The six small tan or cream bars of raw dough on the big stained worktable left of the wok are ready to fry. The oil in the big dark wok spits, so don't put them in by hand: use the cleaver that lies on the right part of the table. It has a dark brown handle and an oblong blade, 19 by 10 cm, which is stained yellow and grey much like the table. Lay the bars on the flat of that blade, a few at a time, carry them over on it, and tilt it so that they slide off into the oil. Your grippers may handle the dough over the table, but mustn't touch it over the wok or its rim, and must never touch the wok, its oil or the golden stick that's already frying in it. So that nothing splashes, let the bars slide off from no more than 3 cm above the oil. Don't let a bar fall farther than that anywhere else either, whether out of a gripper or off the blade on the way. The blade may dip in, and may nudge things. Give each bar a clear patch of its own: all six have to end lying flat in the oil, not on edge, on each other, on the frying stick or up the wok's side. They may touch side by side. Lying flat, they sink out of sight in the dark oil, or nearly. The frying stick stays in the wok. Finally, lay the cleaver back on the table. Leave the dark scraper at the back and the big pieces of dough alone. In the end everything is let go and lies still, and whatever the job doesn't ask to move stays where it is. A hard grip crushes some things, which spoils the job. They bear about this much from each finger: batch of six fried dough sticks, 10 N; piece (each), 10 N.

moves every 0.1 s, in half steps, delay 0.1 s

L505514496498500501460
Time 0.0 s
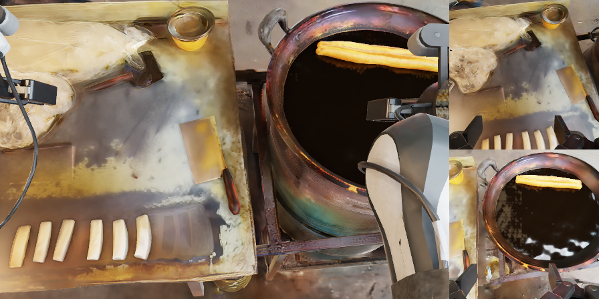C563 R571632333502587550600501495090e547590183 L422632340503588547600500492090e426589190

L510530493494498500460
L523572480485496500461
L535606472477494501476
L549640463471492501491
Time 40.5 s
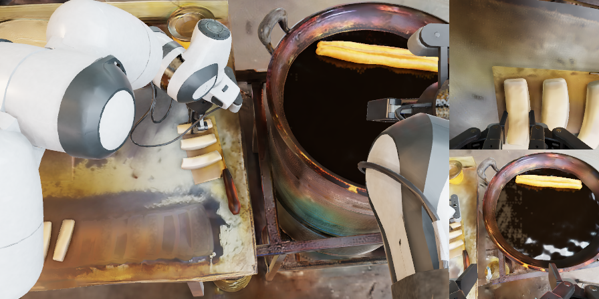C563 R571632333502587550600501495090e547590183 L478738391482598495526499404028e448595314

hold
hold
hold
R500500500500500500460 L499500498500500500516
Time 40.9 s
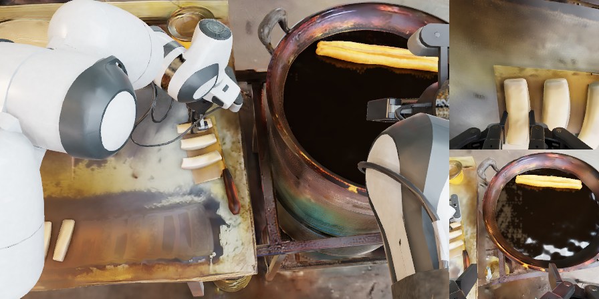C563 R571632333502587550600501495090e547590183 L478738391481598495527500404028e449595314

R500500500500500500460 L501500497500500500516
R500500500500500500460 L501500497500500500515
R500500500500500500468
R500500500500500500484
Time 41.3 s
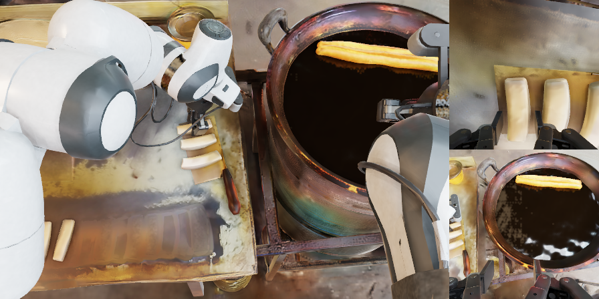C563 R571632333502587550600501495051e547590183 L478738391481598495527500404044e449595314

R500500500500500500490
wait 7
R489514504498498501500 L499490498
R478528509 L499478498
R448568521492494501500 L487458485500496500500
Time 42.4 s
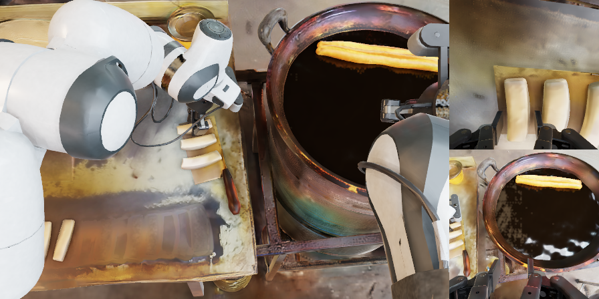C563 R571632333502587549600500495038e547590183 L478738391481598495527500404043e449595314

R418604532490490501500 L474436472499490498500
R391638545486486502500 L442440437501474497500
R376658552482486504500 L414452401501462496500
R370666554480486504500 L386470366500450494500
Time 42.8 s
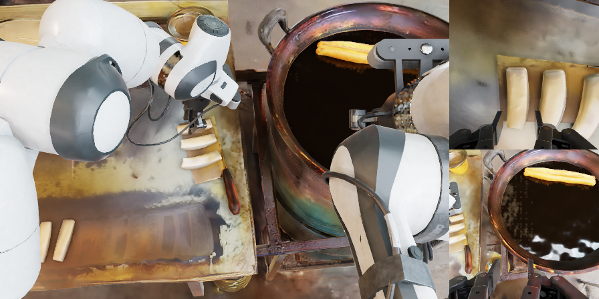C563 R561645337501589546600499501038e549585188 L475733389480598494533501406043e447591311

R370668554480486502500 L374482349501442489500
R370668554478486503500 L369488340503438489500
R370670554478486503500 L371488340505438488500
R370670554478486503500 L374486341505438490500
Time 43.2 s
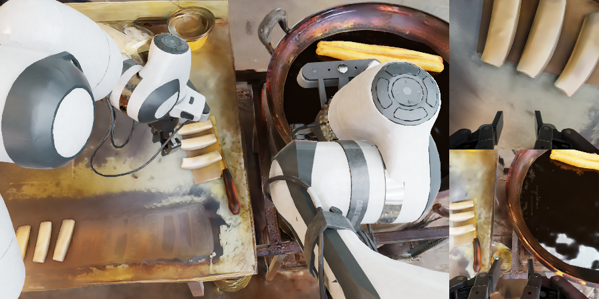C563 R543667343498592539600498510038e552572206 L456734370483598489557501418043e440581303

R369668556478488503500 L378484342506438492500
R368668559477488501500 L379484345508436491500
R366668561477488501500 L381484349508436491500
R367672563477488501500 L381484351510436493500
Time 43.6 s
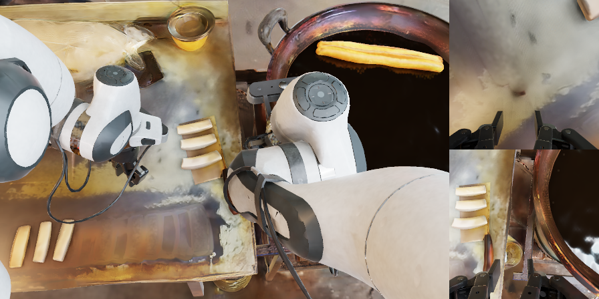C563 R525690349496595530598498518038e550562237 L436735348488598486579501439043e433573293

R374676565479488500500 L380484354510436493500
R392670562482490502500 L384486359511436494500
R406666555484492501500 L387486362511438494500
R436636542488494502500 L407488387510448497500
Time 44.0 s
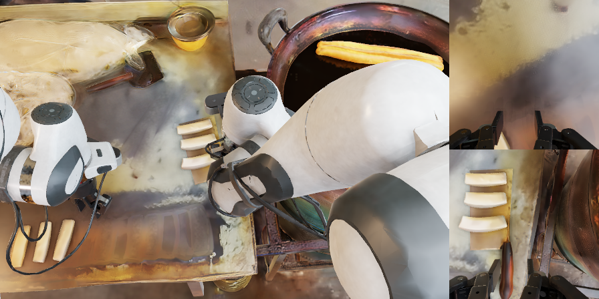C563 R507713356496598521597499525038e546566272 L417736326494599484594501466043e426569285

R459608530494496500500 L428490412510458497500
R478570517 L459492450510474497500
R490540509 L482496476508486499500
R497516505 L496494495508494499500
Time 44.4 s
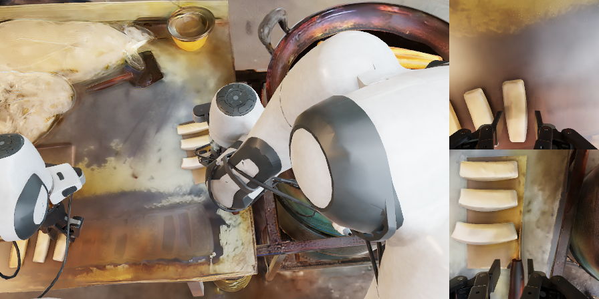C563 R501730360494599516596501527038e542576291 L405737313498599485599500486043e421567281

R499504503 L500492500506496500500
L499492503506498498500
L499492503
L499492503
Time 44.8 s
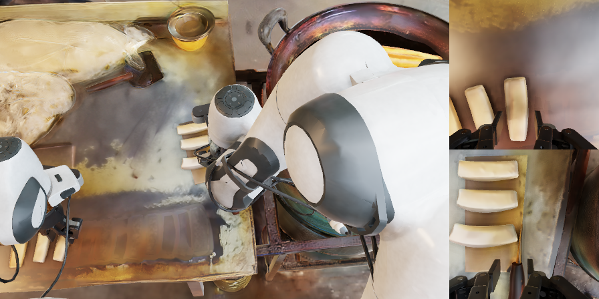C563 R500731360494599516596501528038e541577292 L405737312498599486599500488043e420567281

L499492503
L500492500
L502492499
L502492499
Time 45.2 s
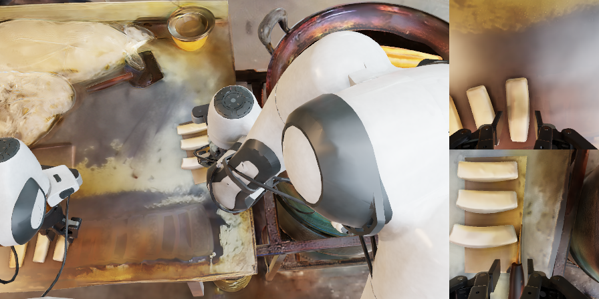C563 R500731361495598517596500527038e541577292 L405737312498599487599500489043e420567280

L503492501
L503494501
hold
hold
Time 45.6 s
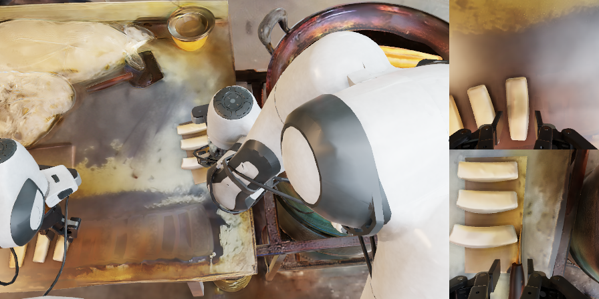C563 R500731361495598517596500527038e541577292 L405736313499599488599500488043e420566279

hold
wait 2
R501506497
R503512497
R503516497
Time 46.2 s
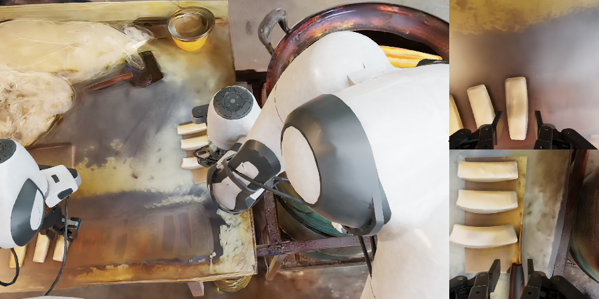C563 R500731361495598517596500527038e541577292 L405736312499599489599500488043e420566278

R503520497
R501522496
R499522498
R497520499
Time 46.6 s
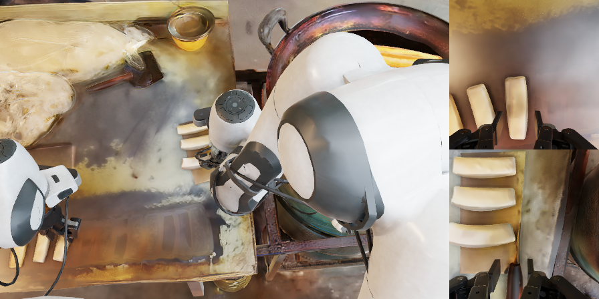C563 R501734360495598517596500527038e540578294 L405736312499599488599500488043e420566278

R496520501
R497516503
R495516506
R496514508
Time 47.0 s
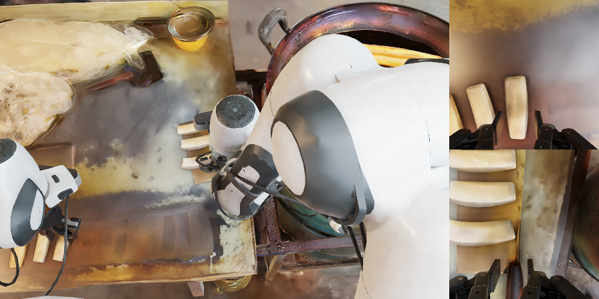C563 R501736359495599516596501527038e539580295 L405736312499599488599500488043e420566278

R497512509
R497512511
R495508512
R495506512
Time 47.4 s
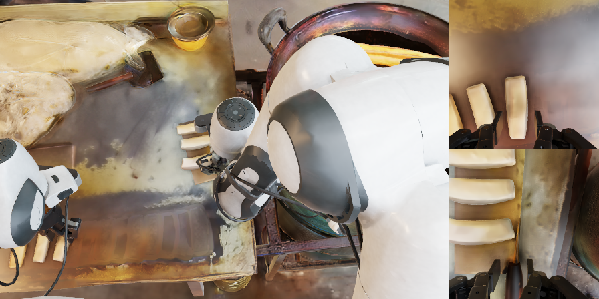C563 R501738359495599516596501527038e538581296 L405736312499599488599500488043e420566278

R495504512
R495502512
R495502512
R497502509
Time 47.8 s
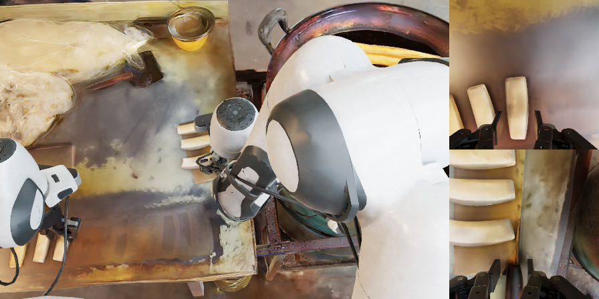C563 R501738359495598517596501527038e538581296 L405735312499599488599500488043e420566278

R497504505
hold
hold
hold
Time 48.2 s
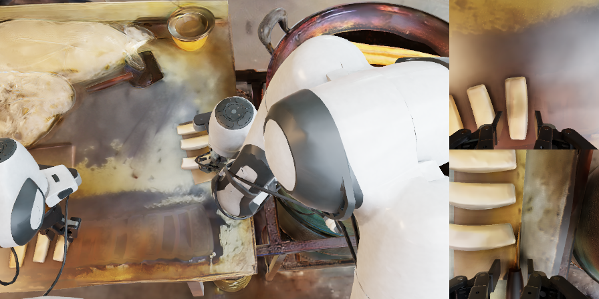C563 R500739360495598517596501527038e538582297 L405736312499599488599500488043e420566278

hold
hold
hold
hold
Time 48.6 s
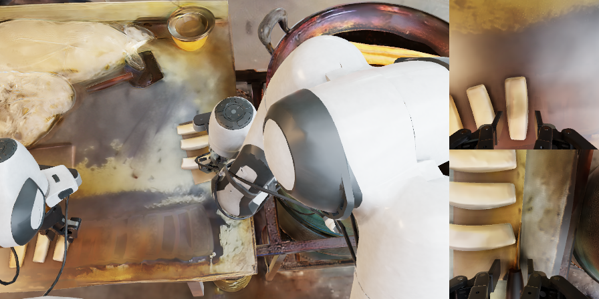C563 R501739360495598517596500527038e537582297 L405736312499599488599500488043e420566279

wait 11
R500496500500502500462
R500496500500502500462
R500496500500502500464
R502496499500500500481
